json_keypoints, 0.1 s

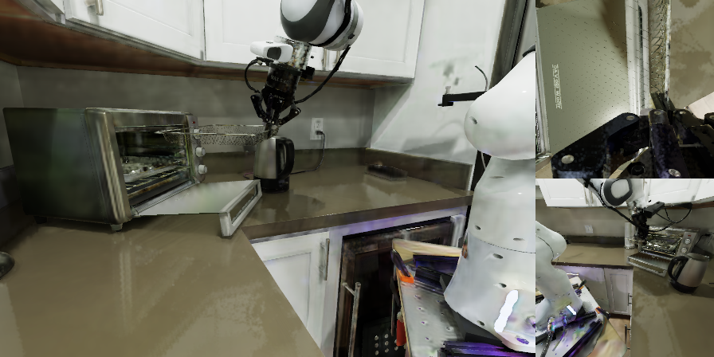R 480 -116 227, 33 -14 -93, -94 -15 -31, 4. Camera 228 525 264, 35 -91 -23, -93 -37 1
{"arm": {"points": [440.6, -98.9, 338.9, 491.5, -114.5, 230.6, 468.7, -118.0, 223.1]}}

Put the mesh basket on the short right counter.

{"arm": {"points": [393.7, -121.5, 389.9, 439.8, -145.9, 281.4, 420.6, -146.1, 275.1]}}
